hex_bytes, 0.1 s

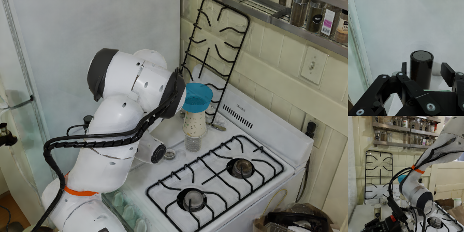R -300 976 1105, -74 19 64, 66 2 75, 58. Camera 1084, 0 65 76, 100 0 0

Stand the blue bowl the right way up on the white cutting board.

88485071382378F7A5559
